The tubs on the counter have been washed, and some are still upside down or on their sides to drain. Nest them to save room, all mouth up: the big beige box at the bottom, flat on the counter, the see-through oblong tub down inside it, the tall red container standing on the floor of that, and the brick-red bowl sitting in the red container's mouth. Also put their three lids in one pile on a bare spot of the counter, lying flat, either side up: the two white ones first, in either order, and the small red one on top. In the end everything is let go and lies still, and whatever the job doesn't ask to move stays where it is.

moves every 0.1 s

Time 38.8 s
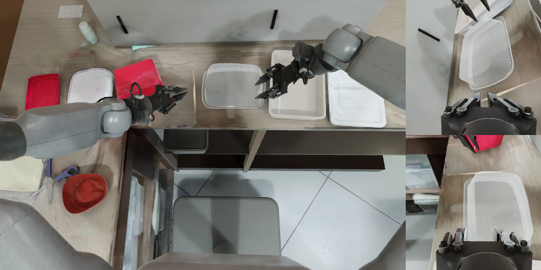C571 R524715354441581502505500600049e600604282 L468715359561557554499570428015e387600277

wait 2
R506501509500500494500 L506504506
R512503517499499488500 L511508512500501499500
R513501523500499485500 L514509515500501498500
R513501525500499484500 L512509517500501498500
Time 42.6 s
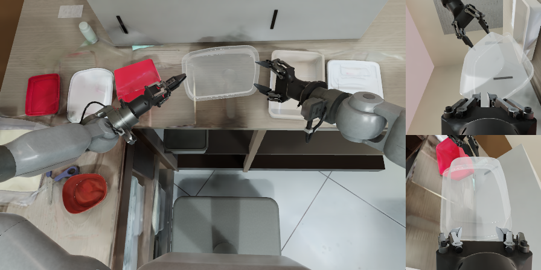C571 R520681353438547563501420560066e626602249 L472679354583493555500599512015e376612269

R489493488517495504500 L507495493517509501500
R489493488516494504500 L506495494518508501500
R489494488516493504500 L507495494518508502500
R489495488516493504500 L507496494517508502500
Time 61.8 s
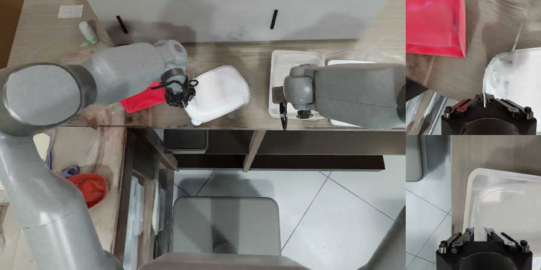C571 R563719339525595519497481598021e574573278 L466721345499600504591499542006e427584290

R497471497e486474482 L506524507
R497470496e484473481 L503519505
R501481498 L502514503
R501493500 L501512503
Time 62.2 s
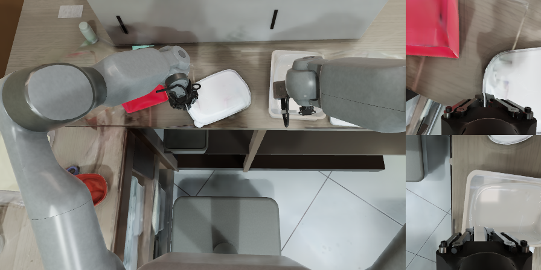C571 R562710339524595520497480598021e572566273 L467728346500600504591498541006e428590294

L500509503
L500507502
Re488495499 L499502502501500500514
Re487495499 L499499502501500500512
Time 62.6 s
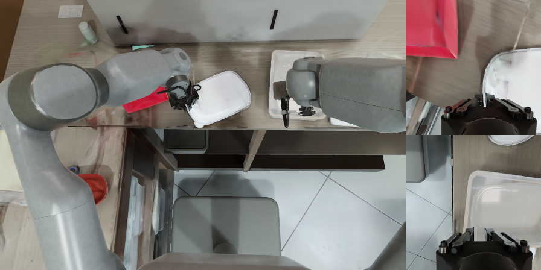C571 R561711338524595519497481598021e571566273 L467730347500600504591498541007e428591294

R502499501 L500499501500499500509
hold
L500494502
L500489502
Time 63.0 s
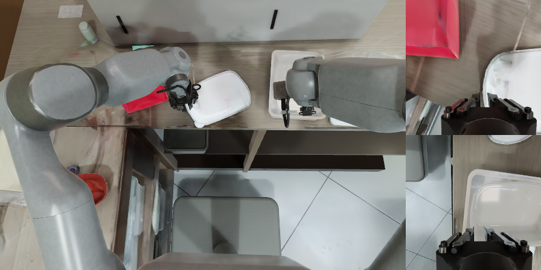C571 R562711338525595520497480598021e569565273 L467728347500600504591498542016e428590294

L501487502
L501491500
L500493499
L500493499
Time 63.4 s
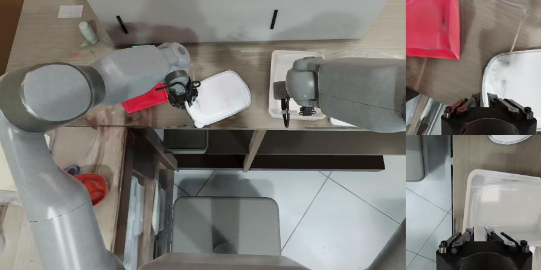C571 R562711338525595520497480598021e569565273 L467725347500600504591498542016e428588293

L500492500
L500492500
L500495501
L501498500
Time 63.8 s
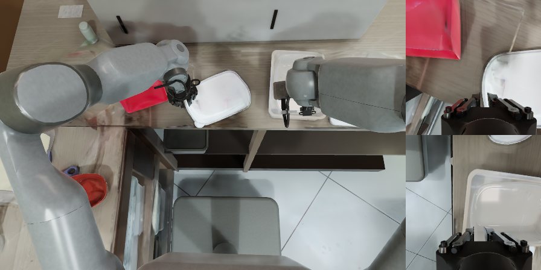C571 R562711338525595520497480598021e569565273 L467722347500600504591498542016e427586292

hold
hold
hold
R486498497502499505520 L486497497500496500512
R473497495503497509520 L472493493500492499512
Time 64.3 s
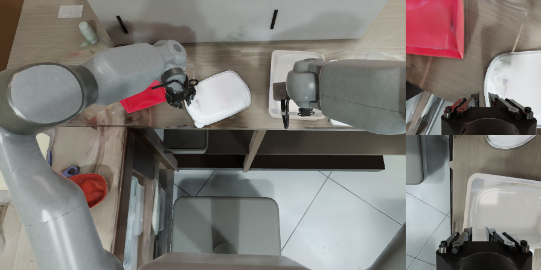C571 R559710338521595522497479598032e571565272 L464721346500600504589498545022e425585290

R466496493503495511513 L464492492500490499509
R465495493504495512500 L466493491499490499500
R465495493504493512500 L467493491499491499500
R465496494504491512500 L465493491500491500500e487486486
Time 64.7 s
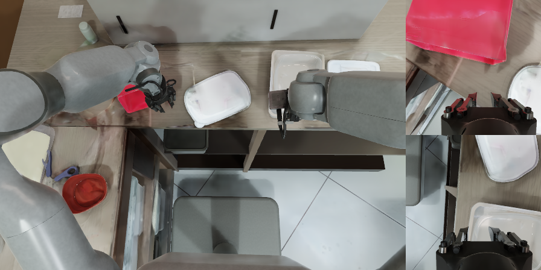C571 R544709335502596528491472596039e578564268 L450718343501600504582497557028e415581285

R465496496504490512500 L465493491500490500500e490485485
R465496496503489512500 L465493491500490500500
R465496497504488512500 L464494493500490500500
R466496497504488513500 L465494493500490500500
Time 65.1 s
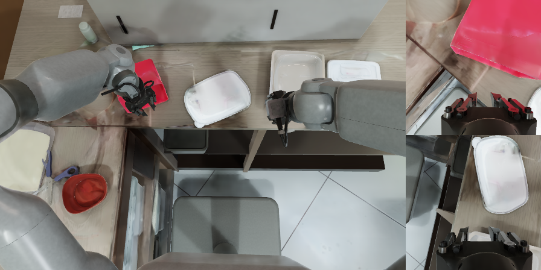C571 R529707334480593532480464591039e585566266 L436715339501600504573497568028e409577279

R467498496503487513500 L464495493500490500500e490491487
R469499498503487512500 L464495493500490500500e492491488
R469499499503487512500e522521505 L463496495500491500500
R469498501503487513500e522523507 L464497496500491499500
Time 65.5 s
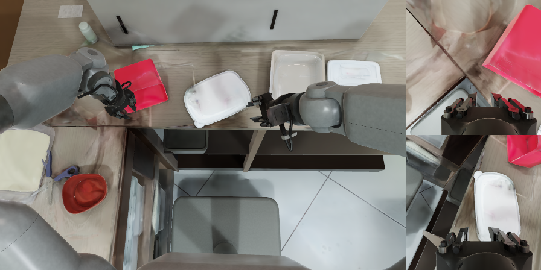C571 R516706333457585530469455584039e592572267 L422713337501600503563497577028e404575274

R469498502503488513500 L463498497500490500500
R470499503503488512500 L463498499500490500500
R469499503503488513500 L463499501500490500500
R470500504504488513500 L462500502500490500500e490502494
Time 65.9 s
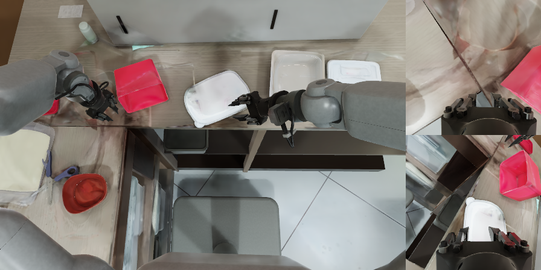C571 R502704334437574524463444574039e596580272 L407713336501600503552497586028e397576270

R469501504504488513500 L462500503501491501500e491504496
R468501504503489513500 L462501504501491501500
R468501506504490512500e503534519 L463502504500490500500
R468501506504490512500e501537519 L462503504500490500500
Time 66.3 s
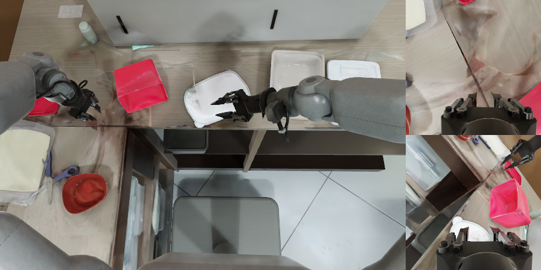C571 R488703335421559516462433564039e596592279 L393713337501600503540497592028e393578268

R467500506504491513500 L461504505500490501500
R468502508505493512500 L462505506500490501500
R466502507505494511500 L462505507500491500500
R466502506505495510500 L462505506500491500500e485518499
